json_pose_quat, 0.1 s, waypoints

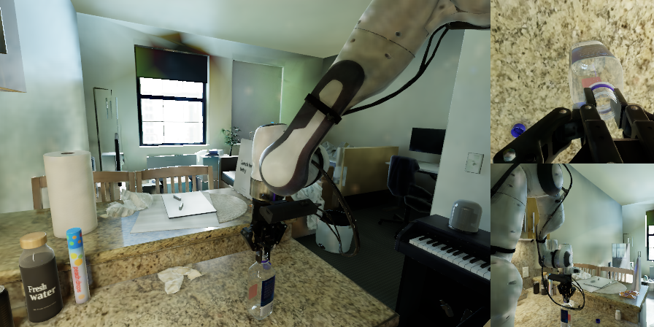R 463 134 177, 1 1 -100, -3 100 1, 22. Camera -15 469 541, 85 -48 -19, -49 -87 3
{"arm": {"position": [0.463, 0.134, 0.177], "rotation": [0.004, -0.013, 1.000, 0.005], "gripper": 0.022}}

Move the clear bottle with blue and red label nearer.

{"arm": {"position": [0.462, 0.133, 0.165], "rotation": [0.000, -0.011, 1.000, 0.002], "gripper": 0.000}}
